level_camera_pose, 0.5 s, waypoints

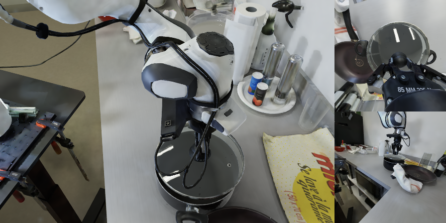R 86 633 428, 0 100 0, 2 0 100, 48. Camera 813, 0 75 67, 100 0 0
R522658357500600500502500600048

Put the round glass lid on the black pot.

R522659358500600500503500600008
